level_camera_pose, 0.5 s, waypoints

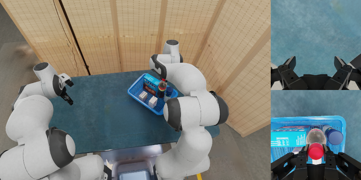R 202 894 689, 0 100 -3, 76 -2 -65, 29. L -457 871 501, 0 100 0, 78 0 -63, 85. Camera 1148, -1 83 55, 100 1 0
R551724422500600497576498435029 L386718375500600500578500437085

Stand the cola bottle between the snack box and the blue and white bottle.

R550728422499600500576500435000
